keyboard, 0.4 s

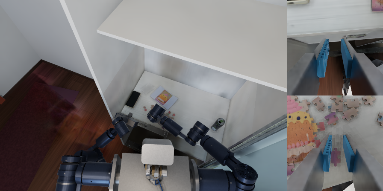R 137 1297 545, 31 89 34, 76 -1 -65, 16. L -104 1256 534, 23 88 42, 88 -1 -48, 17. Camera 1326, -1 86 51, 100 1 0

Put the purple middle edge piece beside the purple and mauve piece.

R> f6 s1 i1 e1 x1 L> x1
